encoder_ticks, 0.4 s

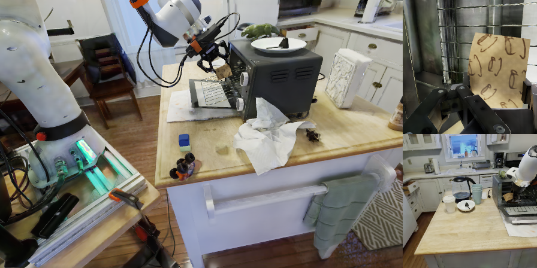R joints -20 15 8 -130 -81 161 13, 595 -122 112, 42 -37 -83, -63 54 -56, 57. Camera -41 -652 404, 53 60 -60, 70 -71 -9
1818,2219,2142,569,1131,3883,2201,57

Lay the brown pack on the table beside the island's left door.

1889,2161,2213,542,1323,3749,2220,18
